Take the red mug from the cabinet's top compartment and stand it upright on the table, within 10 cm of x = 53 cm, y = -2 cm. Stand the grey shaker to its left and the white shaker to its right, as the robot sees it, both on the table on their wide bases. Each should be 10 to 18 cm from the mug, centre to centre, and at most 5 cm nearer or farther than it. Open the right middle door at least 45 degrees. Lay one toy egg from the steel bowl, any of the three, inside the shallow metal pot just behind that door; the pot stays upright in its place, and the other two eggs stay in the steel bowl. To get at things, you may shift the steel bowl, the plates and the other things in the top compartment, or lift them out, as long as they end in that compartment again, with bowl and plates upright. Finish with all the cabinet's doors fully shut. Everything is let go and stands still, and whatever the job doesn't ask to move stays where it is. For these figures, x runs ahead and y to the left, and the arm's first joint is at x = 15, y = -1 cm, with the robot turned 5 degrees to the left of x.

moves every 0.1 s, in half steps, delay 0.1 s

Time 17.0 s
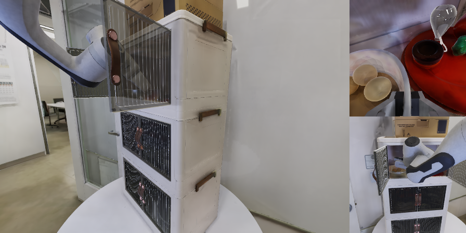C512 R469511413555573542544517412008e402453285

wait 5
R501500498501502498514
R501500498501500498511
R501500498501500498511
hold
hold
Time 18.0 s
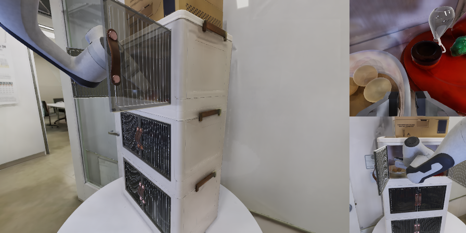C512 R469511412556572541544517412019e401453285

hold
hold
hold
hold
hold
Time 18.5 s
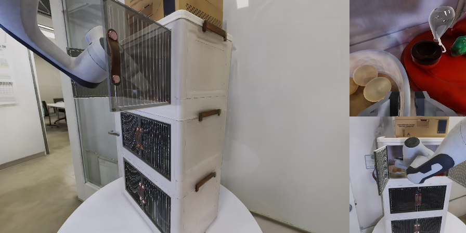C512 R469511412556571542544517412018e401453285

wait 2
R498504503
R492506507
R492506507
R495506506
R496504505
R499502504
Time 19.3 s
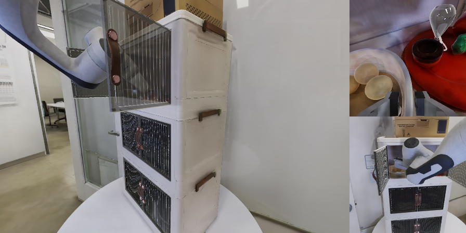C512 R468512413556572542544518412018e401453285

hold
hold
hold
hold
hold
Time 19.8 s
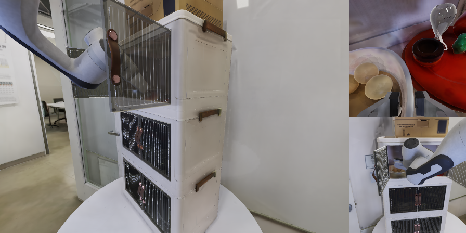C512 R468512413556572542544517412018e401453285

hold
hold
hold
hold
hold
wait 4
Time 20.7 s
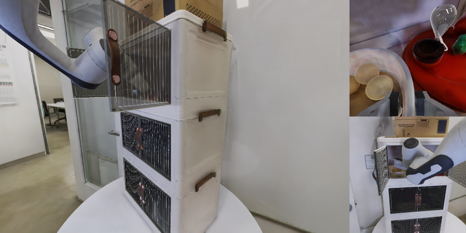C512 R468512413556571542544517412018e401453285

hold
hold
R500500500499500502481
R500500500499500502481
R498500499497500500495
hold
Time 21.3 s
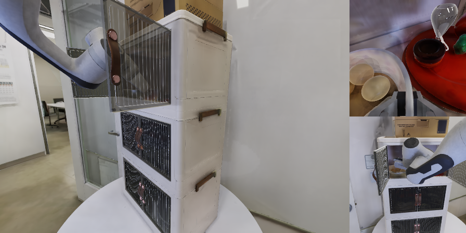C512 R468512414555572542544518412003e402453285

hold
hold
hold
hold
hold
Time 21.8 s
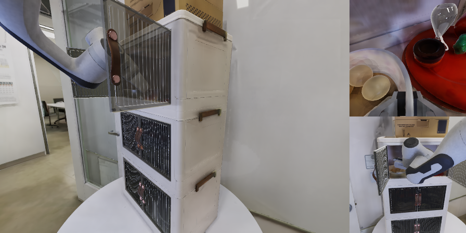C512 R468512414555572542544518412003e402453285

hold
R506484489502500497496
R510470480504502495496
R513458469505500494496
R512450459506498492496
